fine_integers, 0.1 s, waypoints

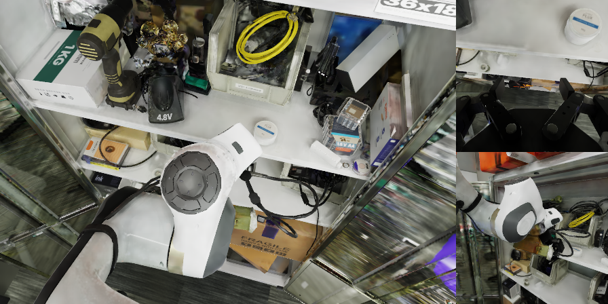R 623 -19 343, 57 1 -82, 2 -100 1, 84. Camera 272 -87 946, 53 8 -84, 17 -99 1
62311,-1942,34305,-29981,-300,-9371,8436

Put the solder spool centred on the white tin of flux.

61998,817,31603,-29920,19,-9688,8388
